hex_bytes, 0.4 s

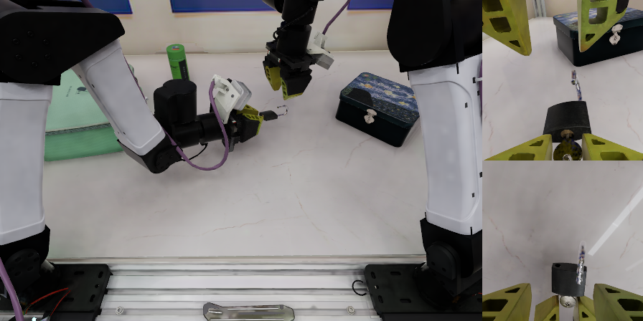R 78 354 521, -11 99 -5, 47 1 -88, 36. L 24 396 485, 86 17 48, 47 8 -88, 16. Camera 477, -2 74 67, 100 3 0

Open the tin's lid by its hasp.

A2C95B7B4872B537449BA84779D6D27487F1373FFF
